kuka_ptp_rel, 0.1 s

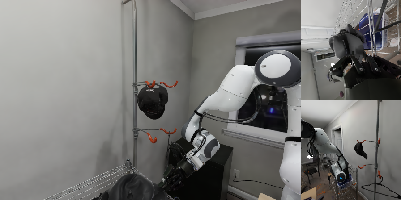R joints -15 9 18 -151 99 128 114, 438 192 37, 30 83 -48, -17 -45 -88, 38. Camera 69 654 537, 70 -70 -16, -71 -71 2

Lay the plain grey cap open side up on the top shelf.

PTP_REL {A1 -0.37, A2 0.24, A3 -0.24, A4 -0.10, A5 0.05, A6 -1.11, A7 -0.49}
GRIP(38.1)
